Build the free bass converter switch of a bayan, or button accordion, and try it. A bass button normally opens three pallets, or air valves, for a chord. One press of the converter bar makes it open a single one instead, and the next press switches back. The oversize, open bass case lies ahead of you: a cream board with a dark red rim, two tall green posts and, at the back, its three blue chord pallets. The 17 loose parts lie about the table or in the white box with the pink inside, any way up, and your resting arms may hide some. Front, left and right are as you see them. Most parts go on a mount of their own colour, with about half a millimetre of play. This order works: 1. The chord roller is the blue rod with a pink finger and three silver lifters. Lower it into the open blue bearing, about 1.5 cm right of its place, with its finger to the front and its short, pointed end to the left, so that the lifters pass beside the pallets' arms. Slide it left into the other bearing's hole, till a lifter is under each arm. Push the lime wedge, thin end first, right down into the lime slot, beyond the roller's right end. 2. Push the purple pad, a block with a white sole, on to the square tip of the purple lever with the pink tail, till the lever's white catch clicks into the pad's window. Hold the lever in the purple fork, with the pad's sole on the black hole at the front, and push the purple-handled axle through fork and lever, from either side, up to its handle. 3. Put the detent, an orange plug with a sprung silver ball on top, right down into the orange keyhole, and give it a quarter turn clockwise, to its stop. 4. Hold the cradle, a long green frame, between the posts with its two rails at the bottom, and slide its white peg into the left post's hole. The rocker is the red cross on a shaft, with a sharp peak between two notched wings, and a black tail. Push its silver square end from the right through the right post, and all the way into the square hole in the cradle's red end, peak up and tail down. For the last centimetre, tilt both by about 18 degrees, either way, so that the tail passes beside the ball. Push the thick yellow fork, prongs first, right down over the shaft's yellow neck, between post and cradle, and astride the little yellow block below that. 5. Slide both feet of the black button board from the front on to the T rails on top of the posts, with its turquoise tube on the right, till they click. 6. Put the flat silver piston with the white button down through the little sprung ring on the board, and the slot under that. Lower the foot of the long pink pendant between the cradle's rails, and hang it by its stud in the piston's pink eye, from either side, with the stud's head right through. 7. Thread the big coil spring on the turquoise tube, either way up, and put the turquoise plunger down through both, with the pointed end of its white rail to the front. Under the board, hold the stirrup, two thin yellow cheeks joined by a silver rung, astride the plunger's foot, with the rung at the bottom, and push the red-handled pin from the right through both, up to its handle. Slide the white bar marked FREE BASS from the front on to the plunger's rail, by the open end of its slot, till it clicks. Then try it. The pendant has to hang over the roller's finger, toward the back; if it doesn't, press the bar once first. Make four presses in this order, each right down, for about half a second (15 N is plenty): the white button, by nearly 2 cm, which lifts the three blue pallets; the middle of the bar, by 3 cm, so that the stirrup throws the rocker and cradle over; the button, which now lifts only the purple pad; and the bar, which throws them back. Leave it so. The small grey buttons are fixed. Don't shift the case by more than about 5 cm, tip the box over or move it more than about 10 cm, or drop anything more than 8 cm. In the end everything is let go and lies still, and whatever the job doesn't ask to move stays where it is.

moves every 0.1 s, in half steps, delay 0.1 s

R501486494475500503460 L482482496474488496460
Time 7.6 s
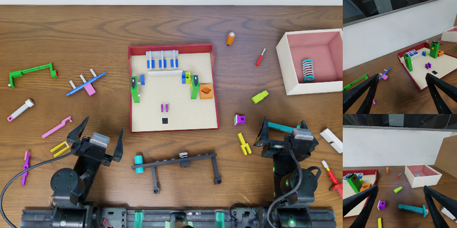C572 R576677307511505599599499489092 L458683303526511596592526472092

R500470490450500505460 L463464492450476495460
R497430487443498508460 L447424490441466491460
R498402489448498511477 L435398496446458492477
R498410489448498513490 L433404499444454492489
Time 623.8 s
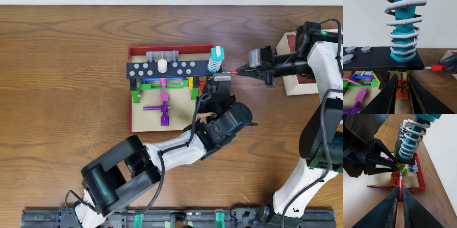C572 R546678345412546507495475597009 L532685338495525597600502504022

R494498501
hold
hold
hold
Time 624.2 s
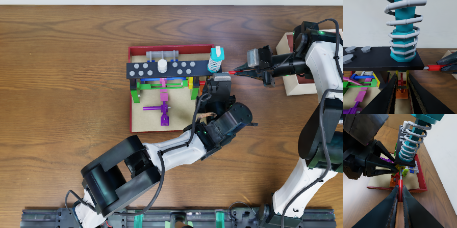C572 R545678345411545506494475597009 L532685338495525597600502504022

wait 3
R503500503
R505500505500502502492
R505500505
R505500505
R505500505
R505500505
R505500505
R503500505
R501500504
R501500504
R501500504
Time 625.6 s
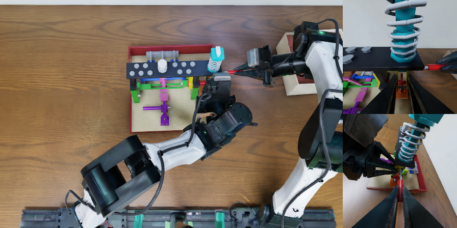C572 R544678345411544507495475597009 L532685338495525597600502504022

R501500504
R503500505
R503502505
R503502505
R502504502
R502504502
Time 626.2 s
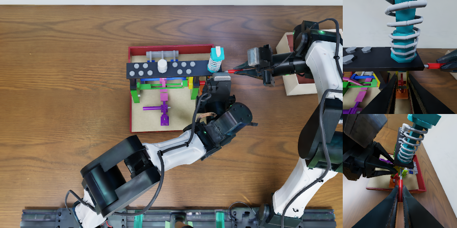C572 R544677345411544507495475597009 L532685338495525597600501504022

R502504500
R502504500
R502504500
R502504500
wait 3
R502504498
R504506499
R504506499
R502506498
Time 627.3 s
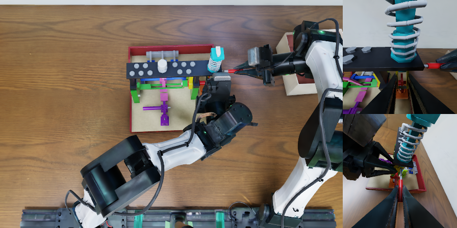C572 R545678346410544507496475597009 L532685338495525597600501504022

R500504498
R500504498
R500504498
R500504498
R500504498
R500504498
R500504498
R500504498
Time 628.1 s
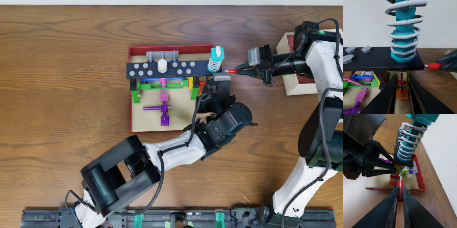C572 R545678346411544507495475597009 L532685338495525597600502504022

R500504498
R500504498
R500504498
R498502498
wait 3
R495502497500498498506
R490500498
R486500497
R484498497
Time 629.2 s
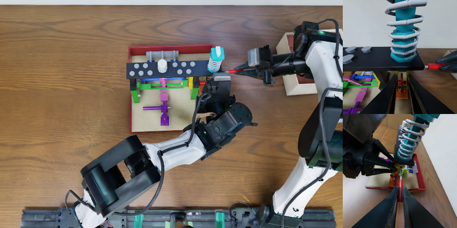C572 R545679346411545507495474597009 L532685338495525597600502504022

R482494496
R480490496
R477488495
R477488493
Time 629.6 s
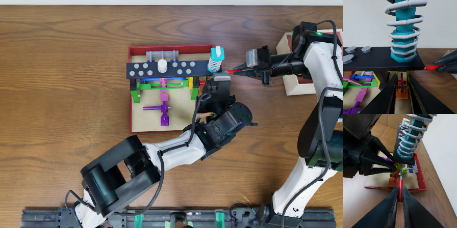C572 R544680346411545507495474596009 L532685338495525597600502504022

R479486493
R481482492
R485478493
R485478493
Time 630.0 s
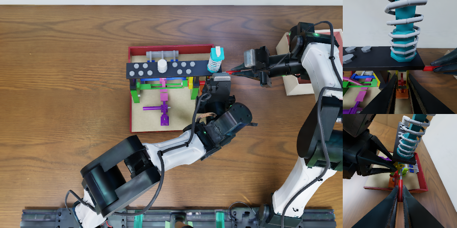C572 R544681346411545507495475597009 L532685338495525597600502504022

R485478493
R487478493
R489478493
R491480494
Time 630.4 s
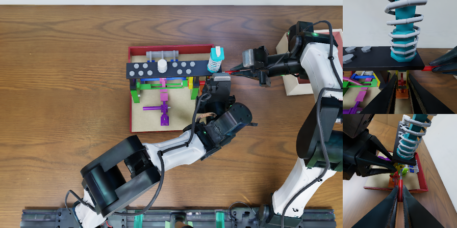C572 R543681346412547507494475597009 L532685338495525597600502504022

R491482496503498507500
R493482496503498507500
R492484498503498507500
R492484498503498507500
R492484498501498506500
R492486498501498506500
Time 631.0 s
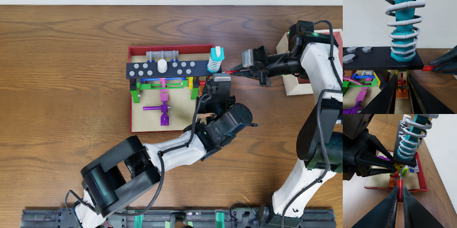C572 R543680346412548507494475597009 L532685338495524597600502505022

R494486501503498505500
R495488503
R495490503
R497494503
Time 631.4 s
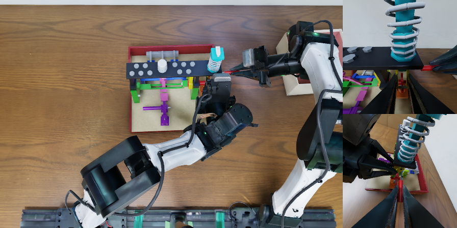C572 R542679346411545506495476597009 L532685337495524597600502505022

hold
hold
R495500503
R493502503
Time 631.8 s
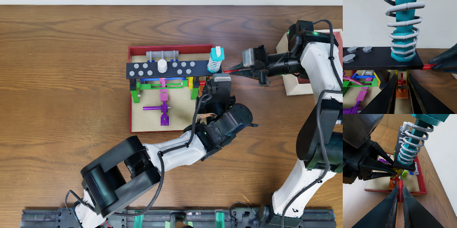C572 R542678346411545506494475597009 L532685337495524597600502505022

R493504503
R491506502
R492506500
R492508498494504501500
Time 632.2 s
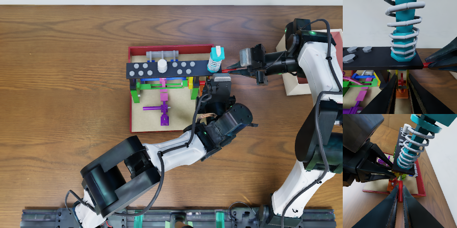C572 R539677346411545506492471595009 L532685338495524597600502505022

R493512496492506500500
R495514495490506500500
R497518493488506499500
R499518494488504499500
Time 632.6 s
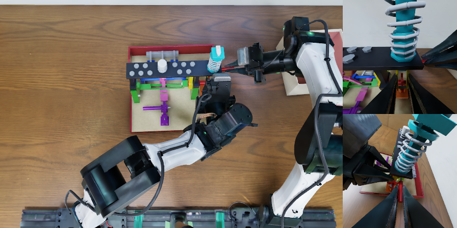C572 R538676347411545507493470595009 L532685338495524597600502505022

R499518494490504500500
R499518494490502500500
R499518494490502500500
R499518494492502500500
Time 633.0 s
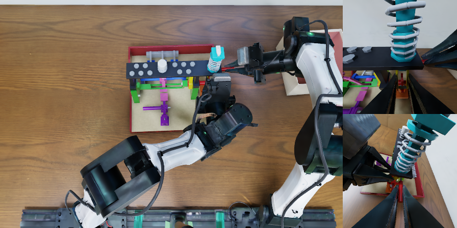C572 R538676347411545508494471595009 L532685338495524597600502505022

R499518494492502498500
R499516494494502499500
R501512496
R501508496
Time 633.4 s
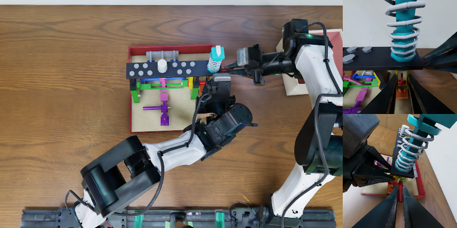C572 R538678346410544508495473596009 L532685338495524597600502505022

R500506498
R500506498
R500506498
R500504498
R500504498
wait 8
R512502501500500498490
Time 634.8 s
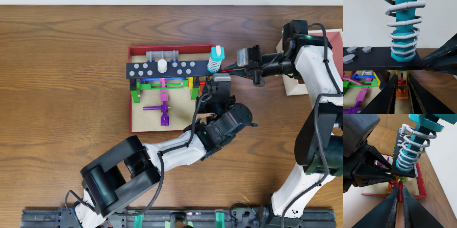C572 R538678346410544507495474596009 L532685338495525597600502505022

R522502503
R528500504
R533498507503502503493
R535498510503502503493 L497500503
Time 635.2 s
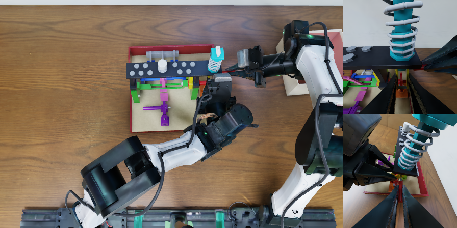C572 R539678345411546507494474596009 L532685337496525597600502504022

R539498509 L497500503
R539498509497504503493 L497500503
R545498508497506503493 L497500505
R552498507497506503493 L497500505
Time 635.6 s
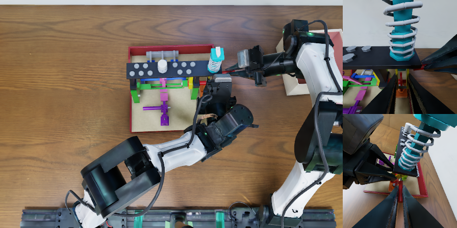C572 R539678345411546505491473596009 L533685337496524597600501504022

R554498506498508502493 L497500505
R554500506498508500493 L497500505
R554498506498510500493 L497500505
R554498506496510499493 L497500505
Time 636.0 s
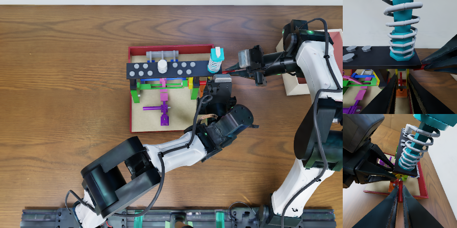C572 R539678345410544503490473596009 L533685337496524597600501504022

R554498506496512499493 L496500507
R554500506496512499493 L496500507
R554500506496512499493 L496500507
R552500505496512499493 L496500507
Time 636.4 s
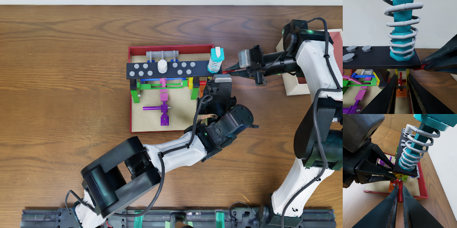C572 R539678345410544503489473596009 L533685337495524597600501504022

R552500505496512499493 L496500507
R554500506496512499493 L497500505
R552500505496512499493 L497500505
R552500505496512499493 L496500507
R552500505496512499493 L496500507
R554500506496512499493 L497500505
R552500505496512499493 L497500505
R552500505496512499493 L496500507
R552500505496512499493 L496500507
R554500506496512499493 L496500507
R500500500500500500493 L496500507
L496500507
R506500501 L496500507
R508500500 L497500505
R508500500 L497500505
R504502501 L497500505
R501506504496506499493 L497500505
R503508505496508499493 L497500505
R505508505494510499493
R513506507492510498493
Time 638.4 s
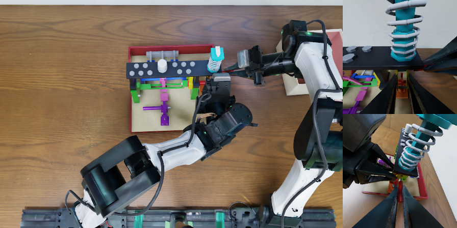C572 R538679345410544504491473596009 L532685338495525597600501505022

R518506510494510499493
R524506511497508497493
R530506511498506498493
R535504510500506498492
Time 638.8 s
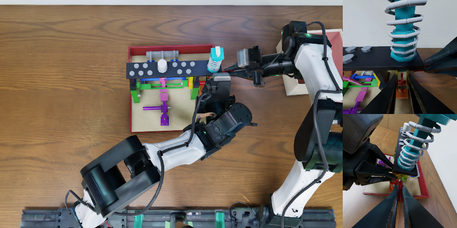C572 R538679345410544505494476597009 L532685338495525597600502504022

R541504511
R545502510
R545502510
R547502510
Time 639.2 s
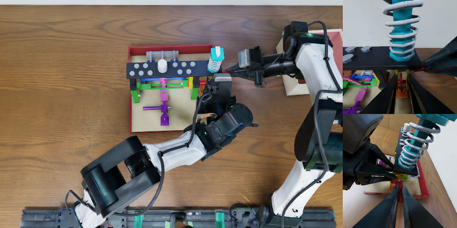C572 R539679345410544504493476597009 L532685337496525597600502504022

R551502511500506498493 L497500503
R556500508500508498493 L497500505
R558496507500508498493 L497502505
R560492505498510498493 L497502505
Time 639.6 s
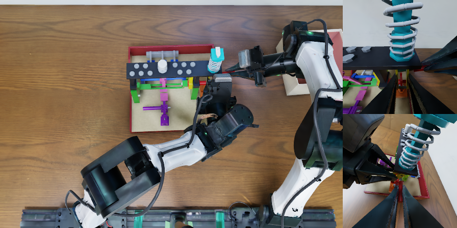C572 R539679345410544503491474596009 L533685337495524597600501504022

R560492505498512498493 L497502505
R560492505497512497493 L497502505
R558492505497512497493 L497502505
R560492505497514497493 L497502505
